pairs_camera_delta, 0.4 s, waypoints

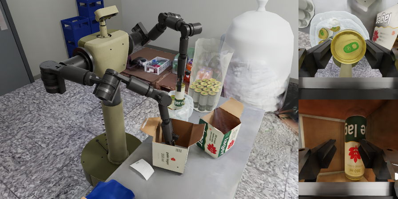R 130 307 1161, 21 94 26, -28 31 -91, 44. L 187 -75 1266, 1 82 57, -28 55 -79, 55. Camera 982, 0 -83 -56

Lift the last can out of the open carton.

R: position x=-1 y=+3 z=-3 rotation rx=+0.1 ry=+0.0 rz=+0.2 grip=+2 | L: position x=+0 y=+0 z=+0 rotation rx=+0.0 ry=+0.0 rz=-0.1 grip=-14
